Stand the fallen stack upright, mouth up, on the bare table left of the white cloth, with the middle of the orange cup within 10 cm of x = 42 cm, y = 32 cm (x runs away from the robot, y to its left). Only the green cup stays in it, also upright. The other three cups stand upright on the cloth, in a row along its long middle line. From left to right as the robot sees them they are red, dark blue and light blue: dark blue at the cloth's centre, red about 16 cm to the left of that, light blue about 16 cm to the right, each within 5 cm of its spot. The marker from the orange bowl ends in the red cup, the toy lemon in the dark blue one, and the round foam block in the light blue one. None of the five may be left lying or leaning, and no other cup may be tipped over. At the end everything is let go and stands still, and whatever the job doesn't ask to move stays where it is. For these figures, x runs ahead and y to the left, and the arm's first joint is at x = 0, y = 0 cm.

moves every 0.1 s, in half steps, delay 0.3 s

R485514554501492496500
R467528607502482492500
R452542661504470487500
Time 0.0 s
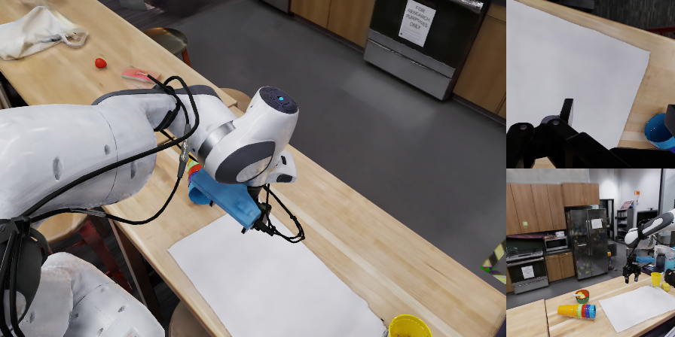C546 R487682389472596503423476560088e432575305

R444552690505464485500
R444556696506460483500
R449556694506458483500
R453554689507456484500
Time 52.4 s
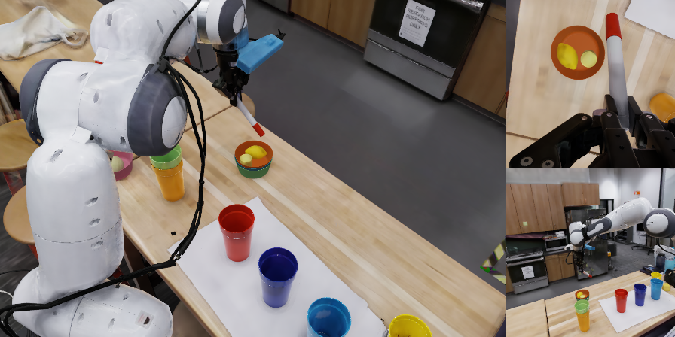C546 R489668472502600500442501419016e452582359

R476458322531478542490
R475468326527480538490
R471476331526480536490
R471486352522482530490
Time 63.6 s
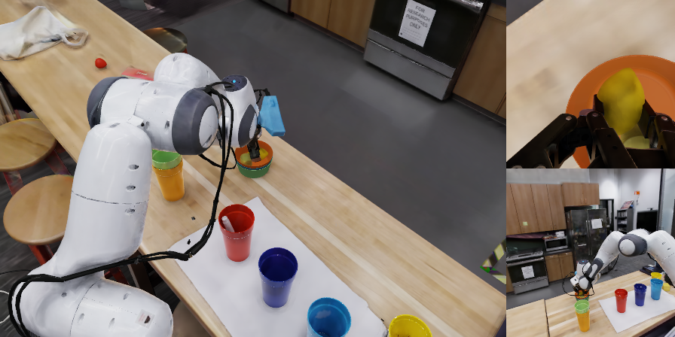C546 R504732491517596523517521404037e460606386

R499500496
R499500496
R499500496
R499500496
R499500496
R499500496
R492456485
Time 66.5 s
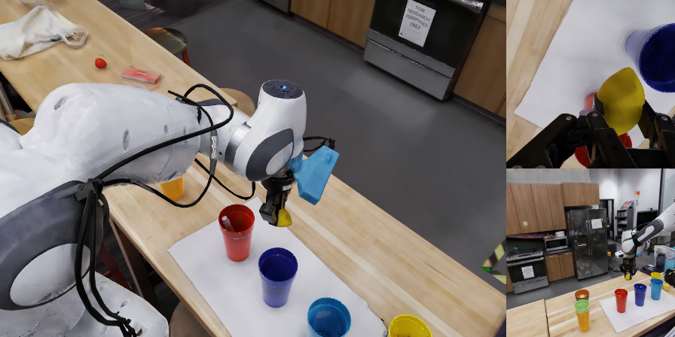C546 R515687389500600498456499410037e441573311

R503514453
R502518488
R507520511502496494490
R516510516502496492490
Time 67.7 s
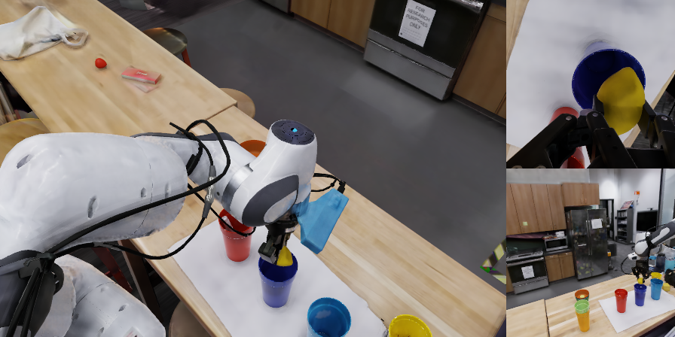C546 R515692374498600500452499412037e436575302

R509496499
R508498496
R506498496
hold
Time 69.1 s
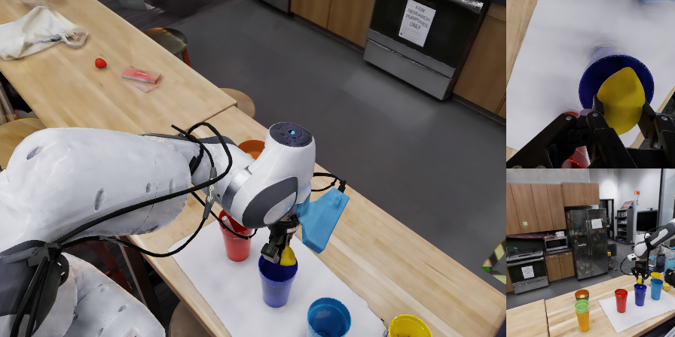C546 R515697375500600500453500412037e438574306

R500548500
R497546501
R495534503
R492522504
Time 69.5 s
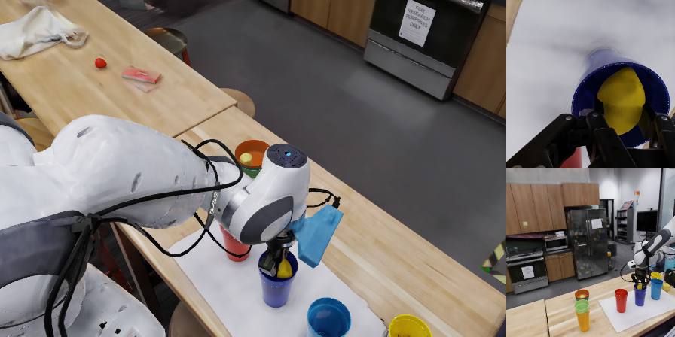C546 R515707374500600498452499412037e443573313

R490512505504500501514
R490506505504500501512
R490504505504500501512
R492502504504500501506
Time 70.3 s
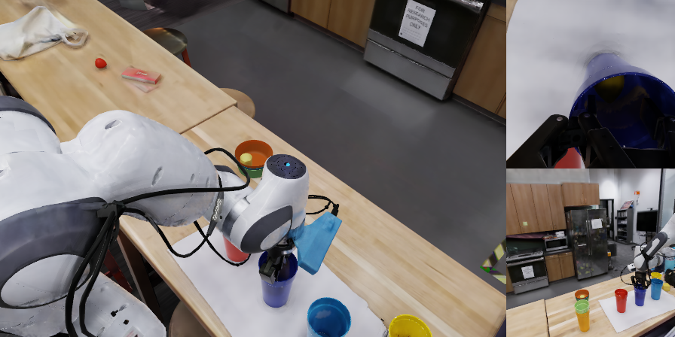C546 R515711375500600499453500412049e444573313

R480368561497486497505
R470396598495478496500
R460438643491468495500
R457472669489464494500
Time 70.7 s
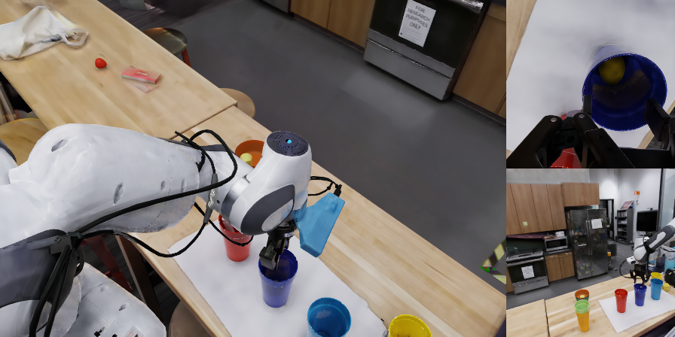C546 R515694379501600502456502410056e439574306

R461504677487460494500
R470524677486458491500
R478540676489454490500
R483546675490452491500
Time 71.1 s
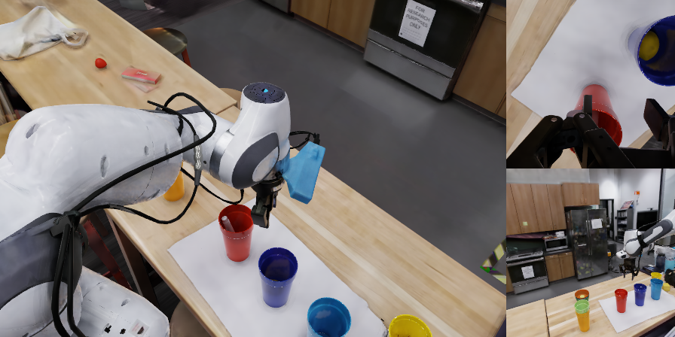C546 R507685401505600503475504403056e441574310

R485552674493450489500
R485554676495450490500
R483558675495450490500
R481562675497452491500
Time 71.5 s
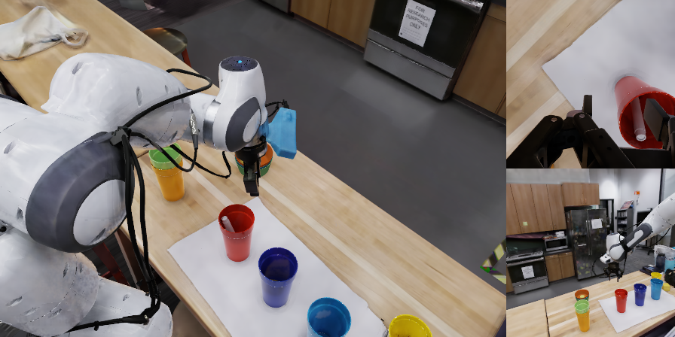C546 R502691426511599502501502400056e447573329

R479568674497454491500
R479572674499456491500
R480576670499460491500
R481578668499464491500
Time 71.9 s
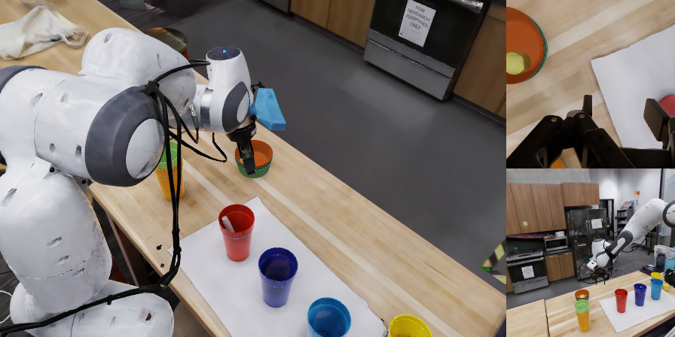C546 R497698450515599506526502404056e450578349

R488576647498472493500
R491574630498478493500
R503554581497488495500
R510534539497496497500
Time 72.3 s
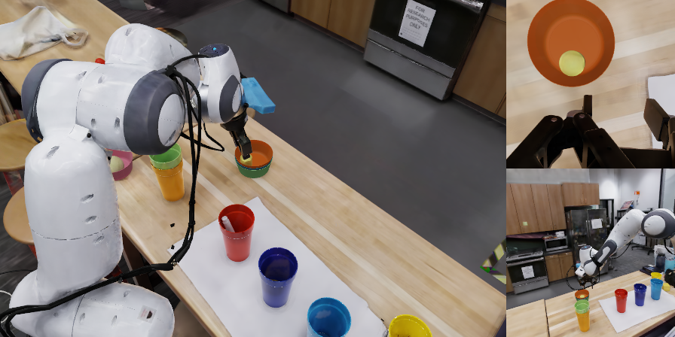C546 R493708472517598510544502410056e452586366

R511516516
R508504507
R507500504
R508502502
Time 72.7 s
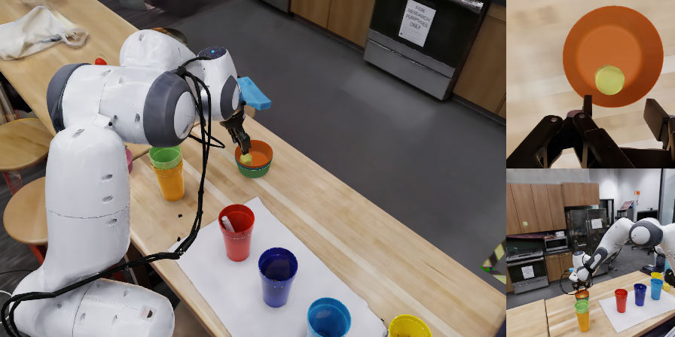C546 R492715481518598510548501412056e453592375

R506504502
R506504500
R506504502
R502504501
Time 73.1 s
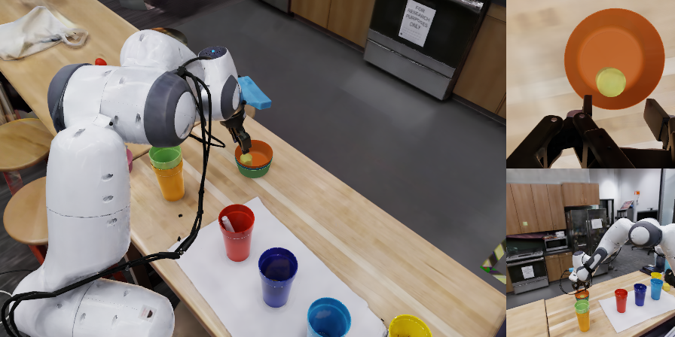C546 R493714481518598511548501412056e453593376

R499504502
R498504499
hold
hold
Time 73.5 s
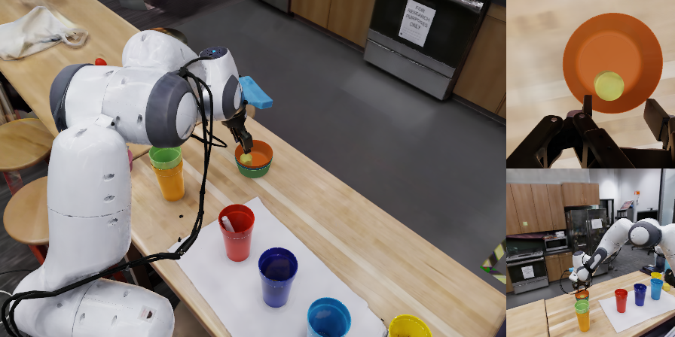C546 R494714482518598511549500413056e454593376

hold
hold
hold
hold
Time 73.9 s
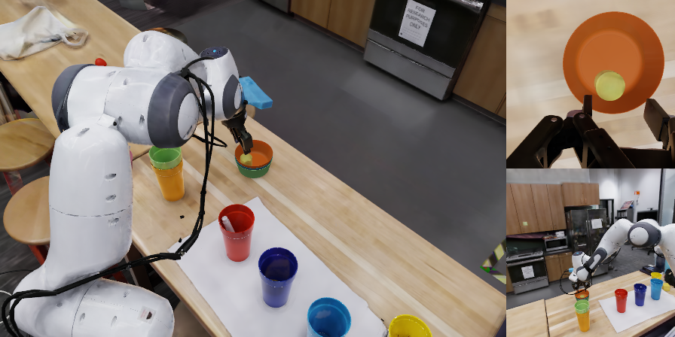C546 R493715482518598509549499413056e454594376

R505532504502502501493
R510566509502502501493
R513574513502500501495
R513570519
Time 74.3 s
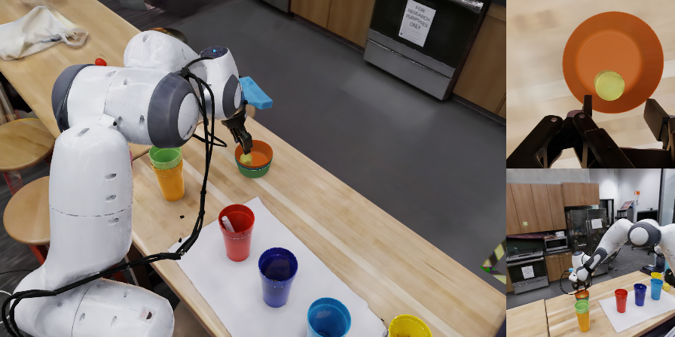C546 R494715481518598509548499412054e455594377

R512552521
R510534522507500498500
R508528520507500498500
R507526517507500498500
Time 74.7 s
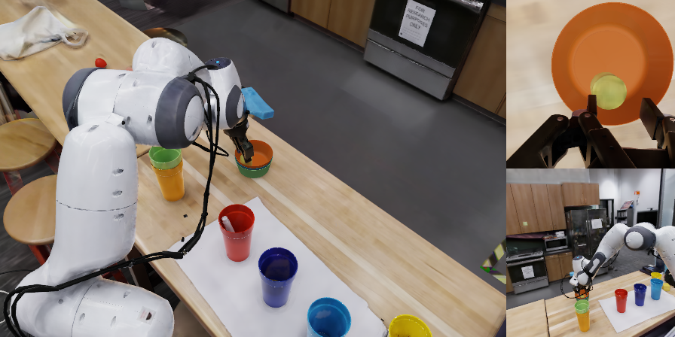C546 R495725481518598507547498412049e456598381

R505520516507498498500
R506514515506498500500
R506508515506498500500
R505502512506498500500
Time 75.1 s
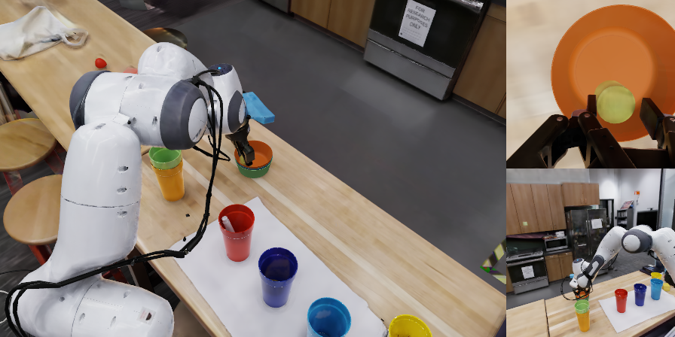C546 R495729482518598507547498412049e457601383

R503502511506498500460
R503504511506498500460
R501504509504498499460
R501504504504498499465
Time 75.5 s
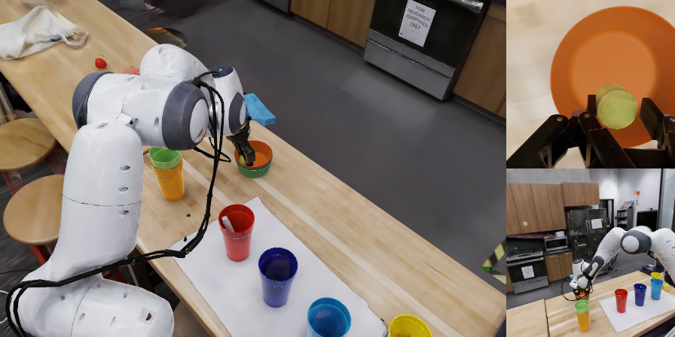C546 R496730483518598507547498412046e457602384

R501504503503498499468
R499504502503498499468
R494456492500500500468
R486410485
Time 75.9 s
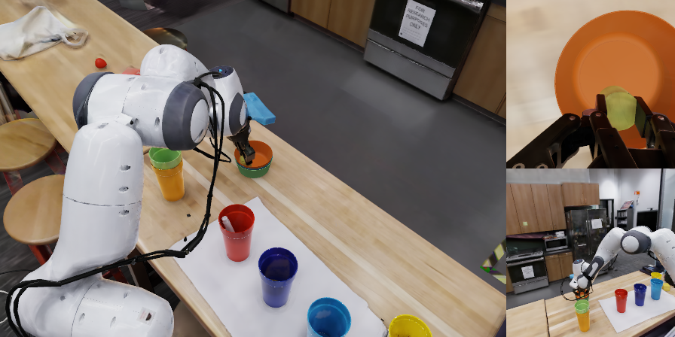C546 R496730484518598509547500412032e457602384

R491376463499508502490
R494358435497514503490
R512362380494526504490
R526374336493534508490
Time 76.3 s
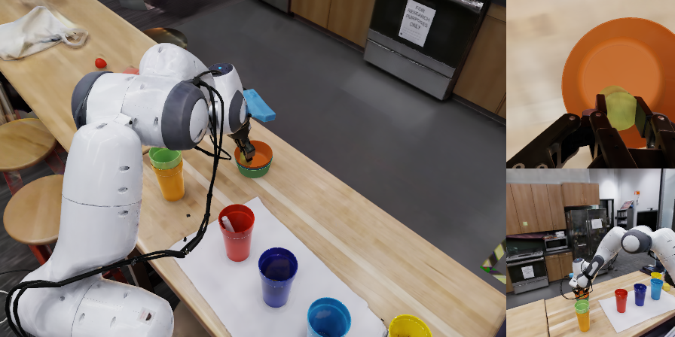C546 R496723485519598511547501412032e456598380

R537396304492542510490
R539414290494548513490
R533428288496552513490
R525438294496554513490
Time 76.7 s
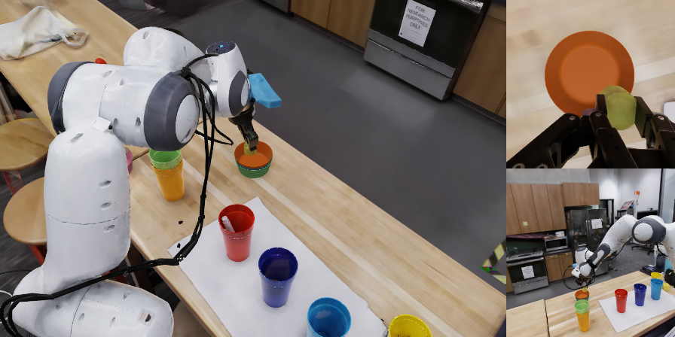C546 R502705471520598508535501406032e455587367

R520446298497556516490
R518450304499558516490
R519454306501560515490
R518458308501560515490
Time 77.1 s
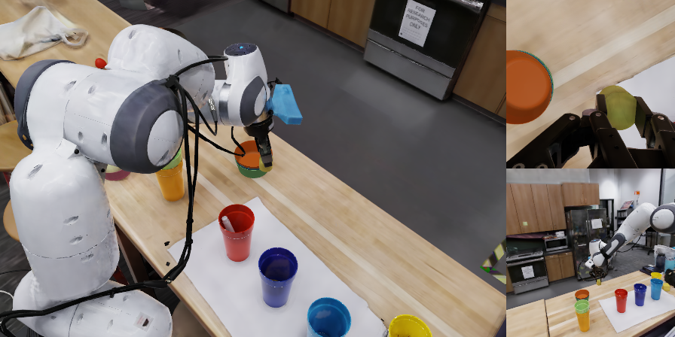C546 R513696444518598502510500400032e453578349

R517462312503560516490
R516464314503560516490
R518468316506560515490
R517470320506558515490
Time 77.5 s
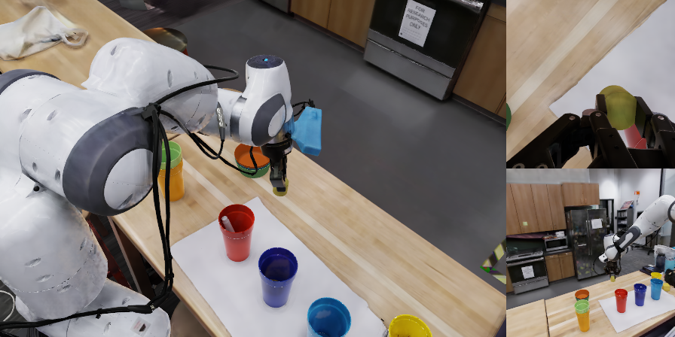C546 R521691417513599497480500402032e450574333

R518474323506556513490
R517476325506554513490
R519480325507550511490
R521484326505546510490
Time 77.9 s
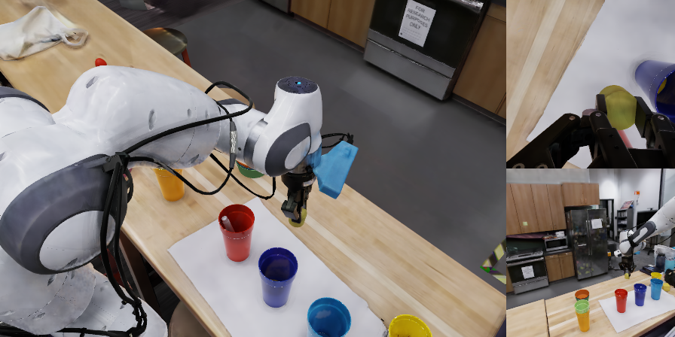C546 R529687391507600496452500412032e446573319

R522488330506542508490
R522492335506538508490
R516498354506530508490
R513502370504522508490
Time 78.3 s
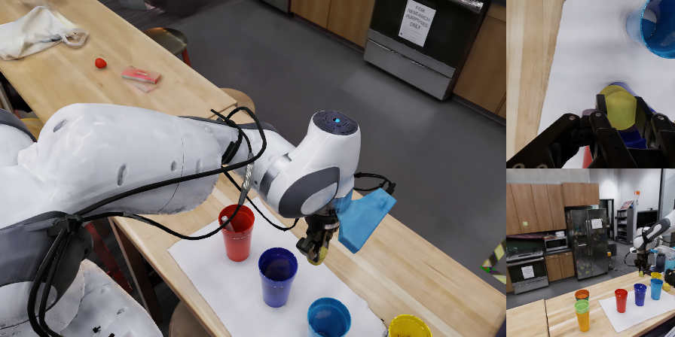C546 R538686364504600498432501427032e441573310

R501514414504512508490
R491526451502504507490
R482530492503496505490
R479534514501492503490
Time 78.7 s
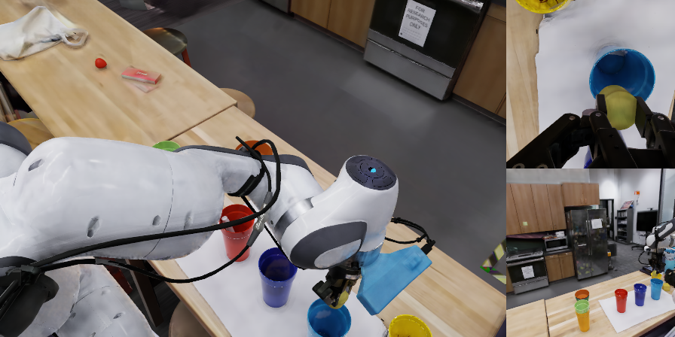C546 R543686343502600499421501439032e439574306

R484526518501492503490
R486518517501494503490
R492508512502494501490
R492504510
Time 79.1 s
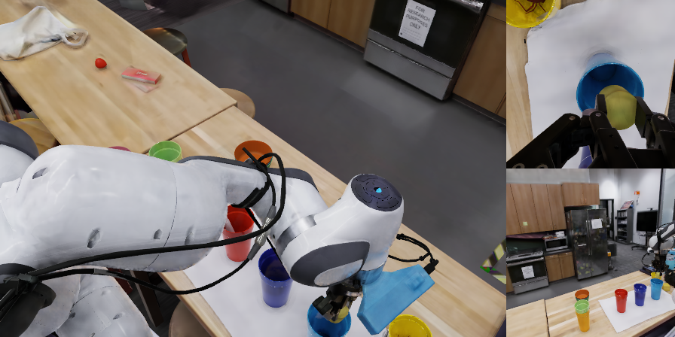C546 R542690342500600499421500439032e439574306

R493502508
R491502508
R491502508
R494500504
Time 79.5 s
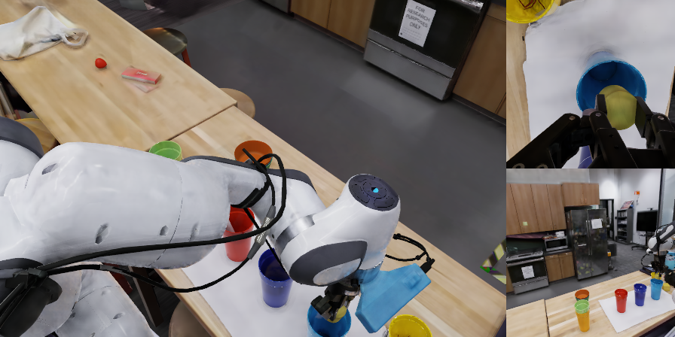C546 R542691342500600499421499439032e440574307

R495500503
R497498501
hold
hold
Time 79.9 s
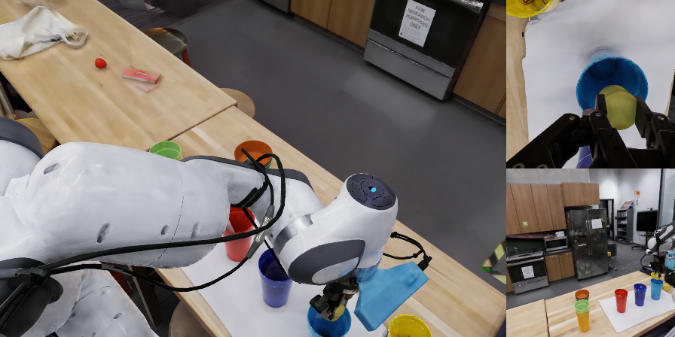C546 R541691343500600499422499437032e440574307

hold
hold
hold
hold
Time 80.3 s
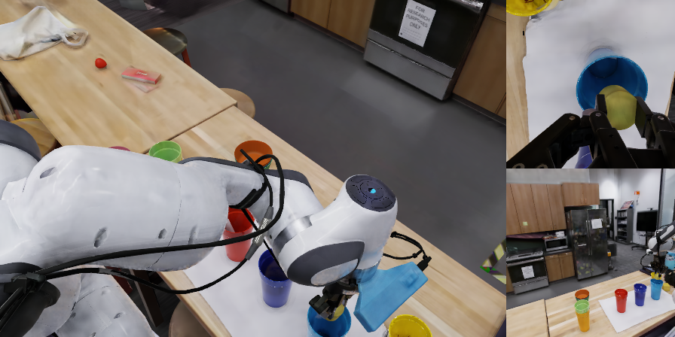C546 R541691343500600500422500437032e440574306

hold
R498538499
R496578501
R496592501
R498592499
R503572499
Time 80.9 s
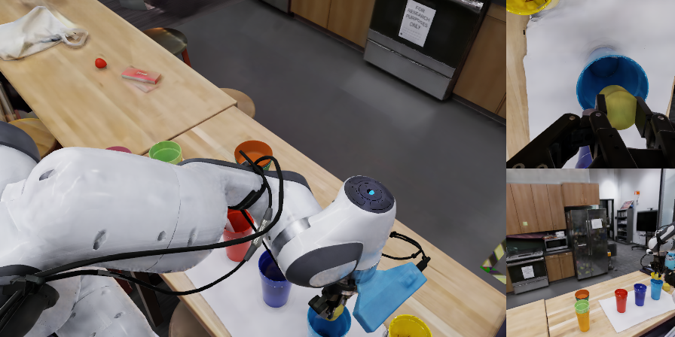C546 R540694343501600501422501437032e441574307

R506556500
R509548499
R508546501
R506536500
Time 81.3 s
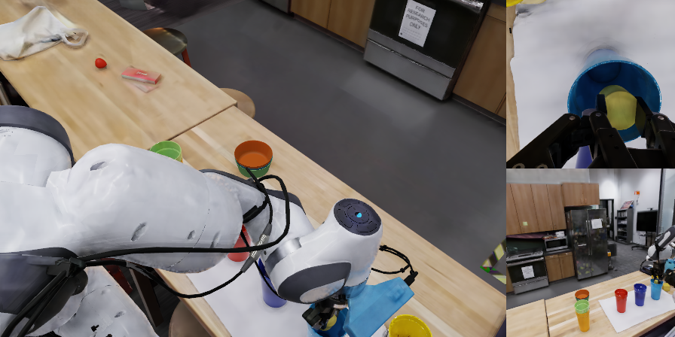C546 R539705343501600500423501437032e446573311

R507526498
R507516498499502502514
R506510500499502502512
R506508500499502502512
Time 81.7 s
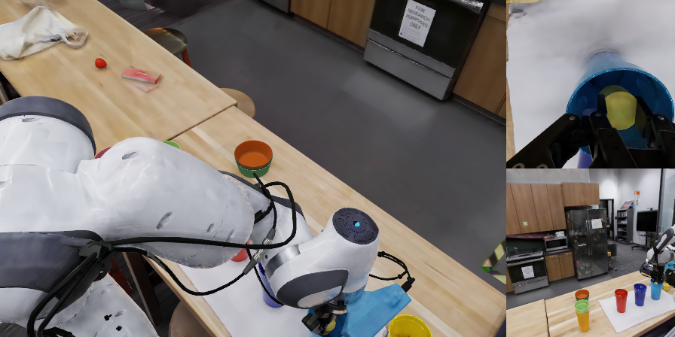C546 R539710343501600500423501437032e450573315

R506506500499500502506
R506454500
R507402498
R503358499
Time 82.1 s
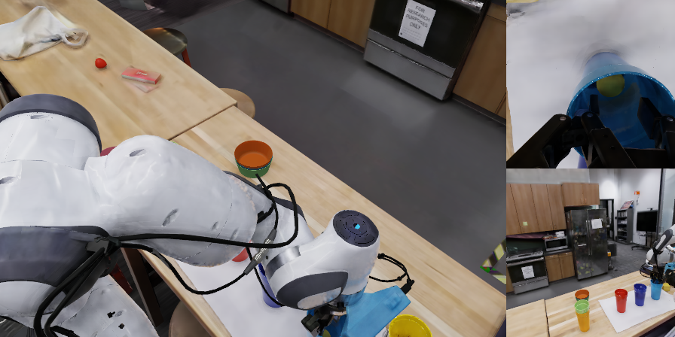C546 R539711343500600500422500437044e450573315

R496330494
R489338488
R485356480496506499500
R484414478496506501500
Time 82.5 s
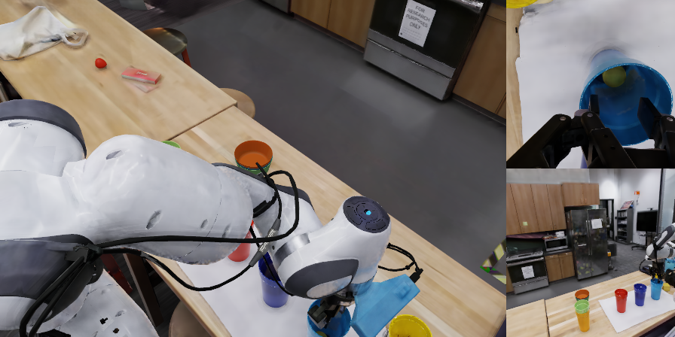C546 R542698346499600501424500435044e445574310

R486462479494506500500
R487490477491506501500
R488500477489506503500
R488500477489506503500
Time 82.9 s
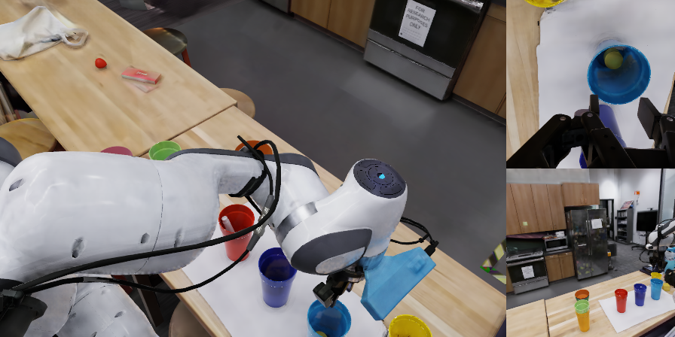C546 R542682346501600505424504435044e437575303

R488498477489506501500
R490498480489506501500
R490496480491506501500
R490496484493506502500
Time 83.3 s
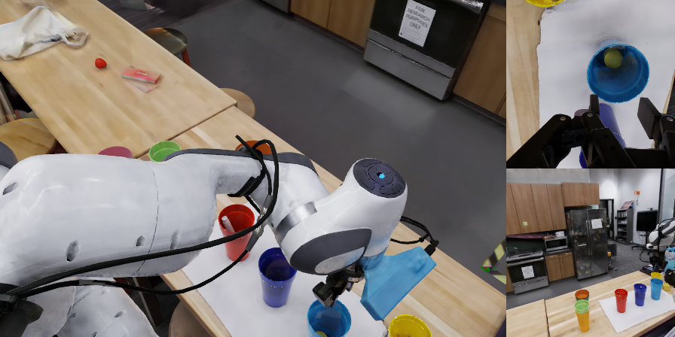C546 R541682346500600504424503435044e436575302

R493496489496504501500
R496496494
R497496497
R498496499
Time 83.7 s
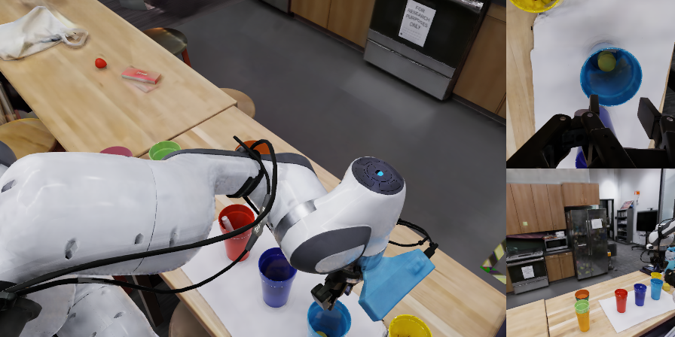C546 R540682344500600500422500437044e436575303

hold
hold
hold
hold
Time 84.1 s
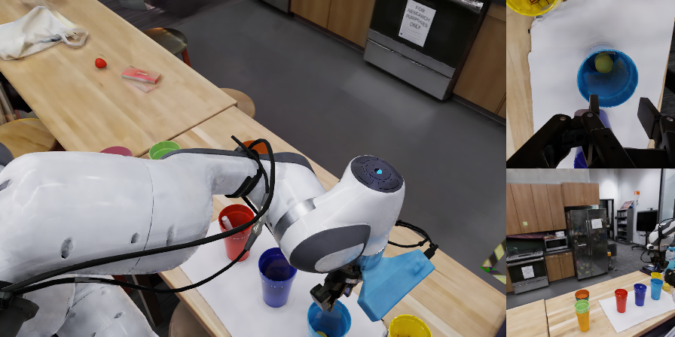C546 R540681343500600500422500437044e435575303

hold
hold
hold
hold
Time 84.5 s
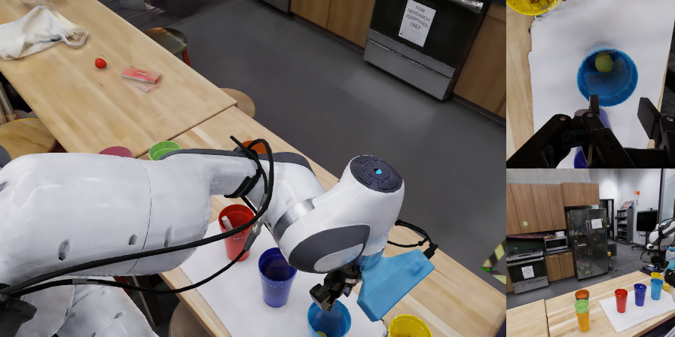C546 R540681343500600500422500437044e435575302

hold
hold
hold
hold
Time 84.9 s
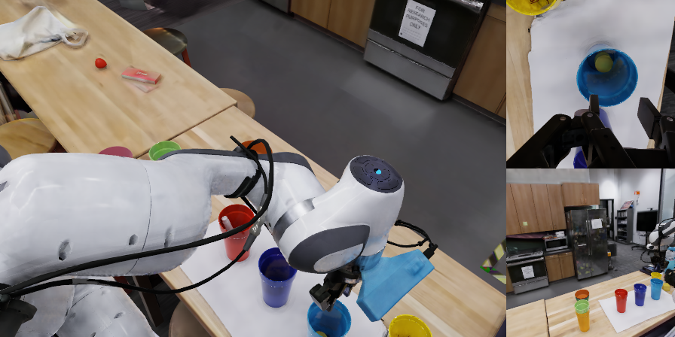C546 R540681343500600500422500437044e435575302

hold
hold
hold
hold
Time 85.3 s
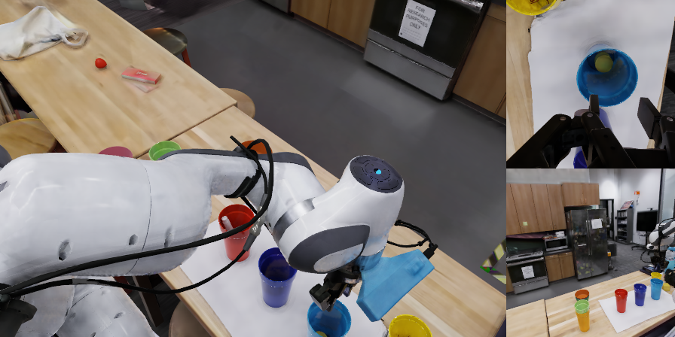C546 R540681343500600500422500437044e435575302

done
